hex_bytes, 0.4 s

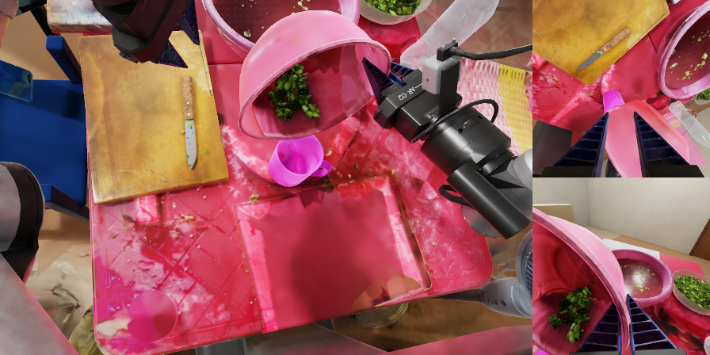R 252 447 334, -52 22 82, 82 -15 56, 10. L -32 432 303, 32 94 12, 40 -25 88, 36. Camera 705, 18 95 27, 98 -18 0

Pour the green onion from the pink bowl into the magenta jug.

8107EE7807C28C07D4FFF800800800800800800A72
